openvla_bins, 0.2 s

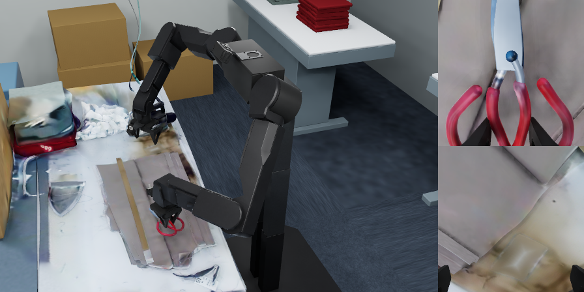R -310 -32 2025, 0 82 57, -87 -28 40, 93. L -176 268 1659, 0 83 56, 74 -38 56, 29. Base. Camera 1219, 0 -83 -56

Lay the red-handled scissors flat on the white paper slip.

128 128 128 128 128 128 242 132 116 145 128 133 129 0 128 128 128
